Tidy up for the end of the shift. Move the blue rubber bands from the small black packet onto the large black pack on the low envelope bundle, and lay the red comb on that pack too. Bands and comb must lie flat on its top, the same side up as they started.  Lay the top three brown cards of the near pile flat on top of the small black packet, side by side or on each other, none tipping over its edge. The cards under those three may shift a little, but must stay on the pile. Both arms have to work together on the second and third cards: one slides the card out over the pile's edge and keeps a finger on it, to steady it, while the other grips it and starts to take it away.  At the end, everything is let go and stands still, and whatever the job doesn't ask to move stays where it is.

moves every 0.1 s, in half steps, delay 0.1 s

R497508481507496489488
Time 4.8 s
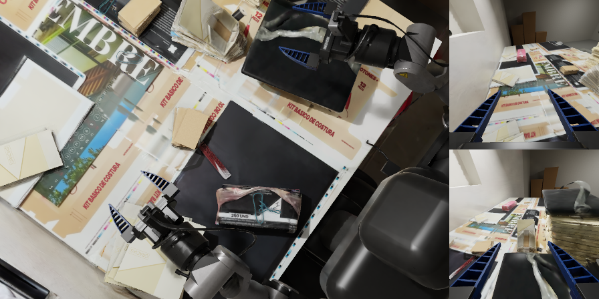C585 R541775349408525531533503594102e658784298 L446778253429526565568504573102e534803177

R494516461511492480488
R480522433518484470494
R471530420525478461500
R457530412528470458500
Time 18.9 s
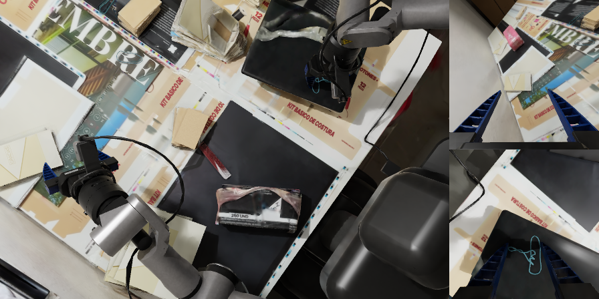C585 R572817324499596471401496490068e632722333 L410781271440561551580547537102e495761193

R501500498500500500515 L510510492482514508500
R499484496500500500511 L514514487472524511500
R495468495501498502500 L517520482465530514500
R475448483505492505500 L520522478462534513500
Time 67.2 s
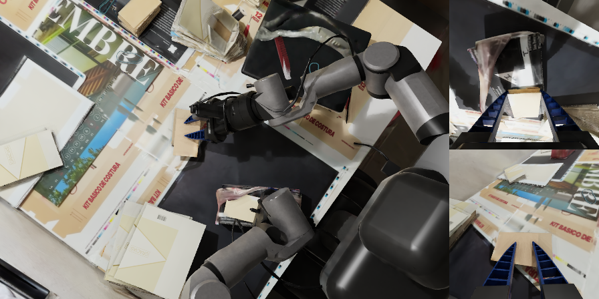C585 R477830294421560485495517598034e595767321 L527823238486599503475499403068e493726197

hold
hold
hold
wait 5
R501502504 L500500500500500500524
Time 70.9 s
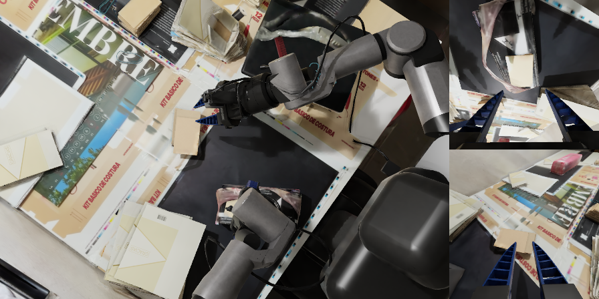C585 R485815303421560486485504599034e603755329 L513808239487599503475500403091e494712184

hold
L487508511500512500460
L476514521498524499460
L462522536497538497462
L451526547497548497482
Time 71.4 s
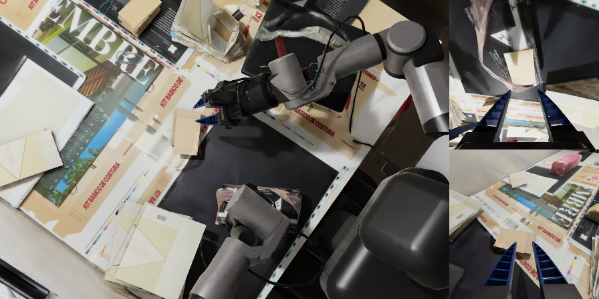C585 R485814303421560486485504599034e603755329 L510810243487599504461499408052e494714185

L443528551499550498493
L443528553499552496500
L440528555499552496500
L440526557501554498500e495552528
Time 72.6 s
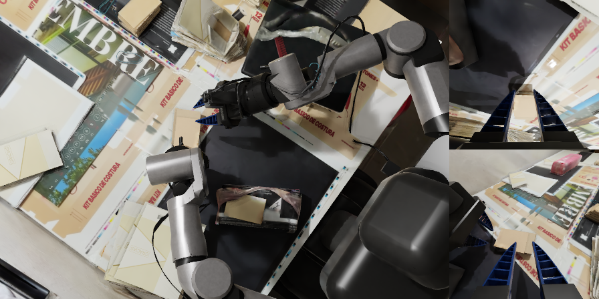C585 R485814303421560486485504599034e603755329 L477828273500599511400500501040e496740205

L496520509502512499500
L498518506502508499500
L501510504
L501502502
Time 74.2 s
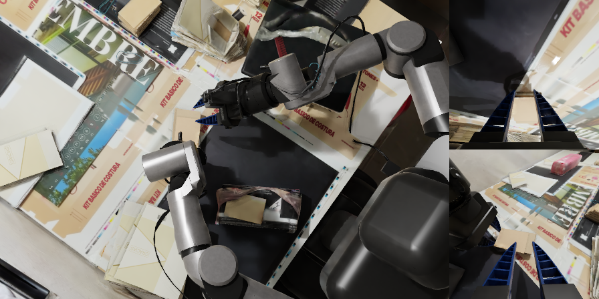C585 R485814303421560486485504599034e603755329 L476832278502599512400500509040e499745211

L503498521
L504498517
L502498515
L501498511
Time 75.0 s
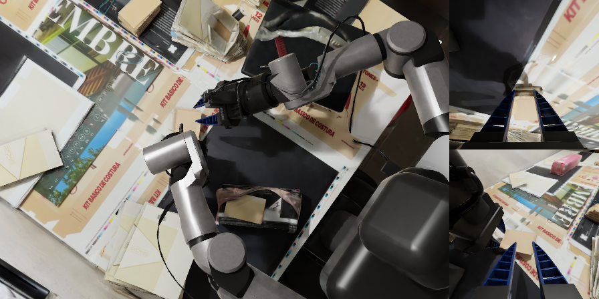C585 R485814303421560486485504599034e603755329 L477831282502599512400501509040e503745216

L496466483
L494452476
L495440470
L495438472
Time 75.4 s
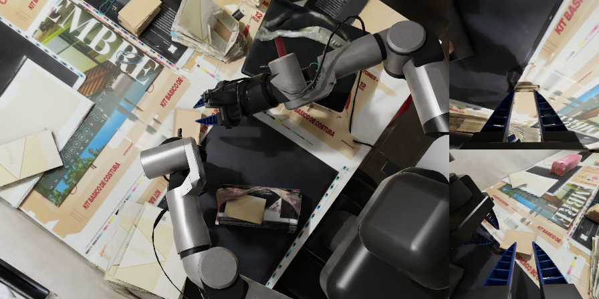C585 R485814303421560486485504599034e603755329 L476824277502599512400501509040e498740210

L496446474
L497458481
L498466485
L500482494
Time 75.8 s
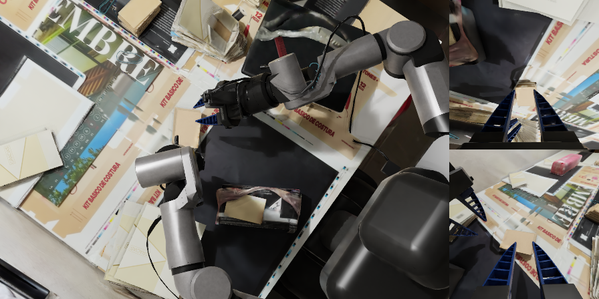C585 R485814303421560486485504599034e603755329 L475814272502599512400500510040e495733203

L500494500
hold
hold
hold
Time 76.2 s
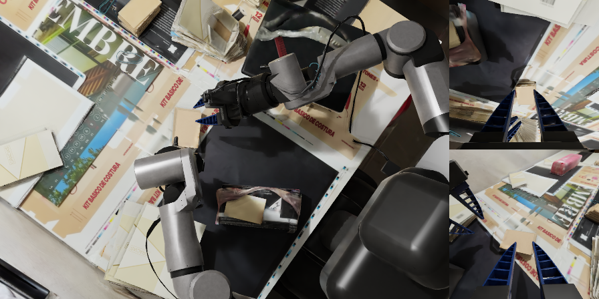C585 R485814303421560486485504599034e603755329 L475812272501599512400500509040e494732202

hold
hold
hold
hold
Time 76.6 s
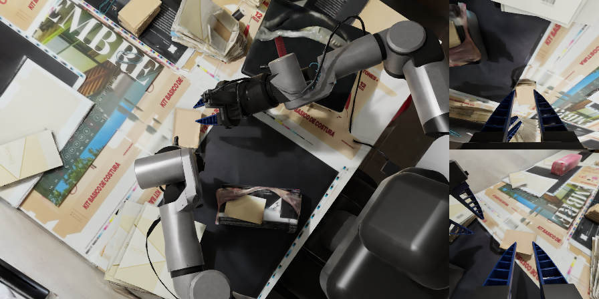C585 R485814303421560486485504599034e603755329 L476812272501599512400500509040e494732202

hold
hold
hold
hold
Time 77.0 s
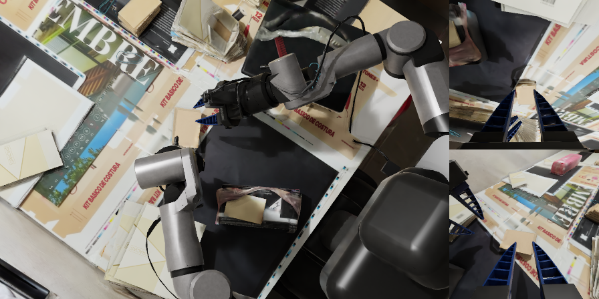C585 R485814303421560486485504599034e603755329 L476812272501599512400500509040e494732202

hold
hold
hold
hold
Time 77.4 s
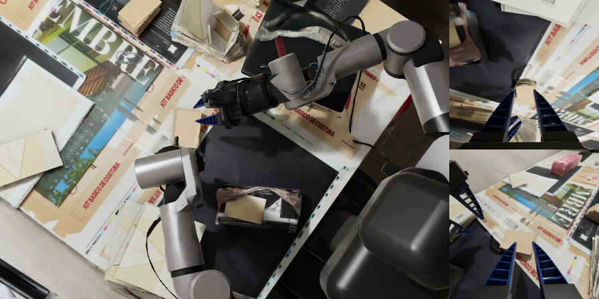C585 R485814303421560486485504599034e603755329 L476812272501599512400500509040e494732202

done
